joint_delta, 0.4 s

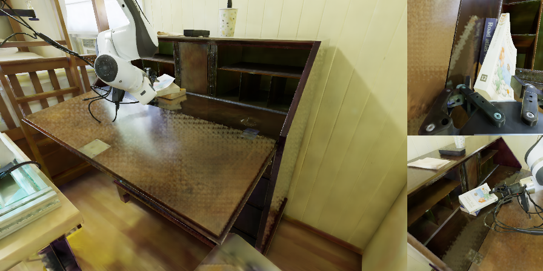R joints -11 21 -2 -139 135 129 -74, 583 -26 44, 82 37 -43, 39 18 90, 75. Camera -9 -693 285, 72 50 -47, 57 -82 1

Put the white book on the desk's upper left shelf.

R500500500500500500499460
